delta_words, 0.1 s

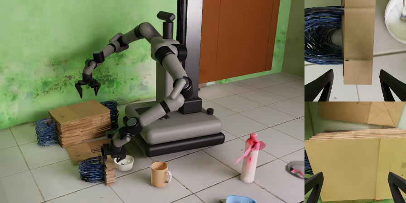R -379 628 1834, 0 100 -1, -84 0 -54, 89. L -201 807 1375, -28 91 31, 91 16 38, 64. Base. Camera 921, 0 34 94, 100 0 0

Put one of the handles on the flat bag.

R tipaway 0 L left 1 down 6 near 1 tipaway 0 open 1 B500500500
